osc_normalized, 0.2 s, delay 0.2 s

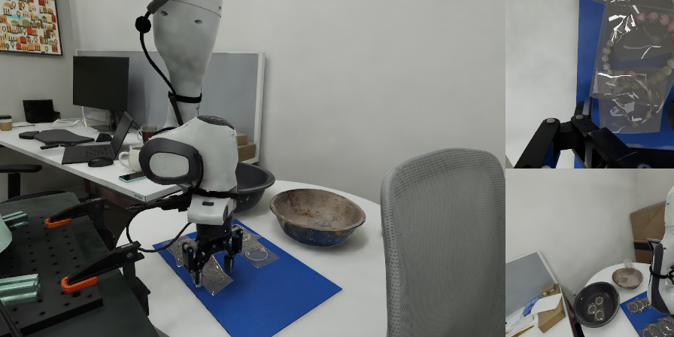R 392 -60 19, 0 0 -100, 100 1 0, 73. Camera 82 -538 447, 62 73 -30, 77 -63 5

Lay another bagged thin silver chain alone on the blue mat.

[0.001, -0.003, 0.012, 0.003, -0.001, 0.000, 0.66]
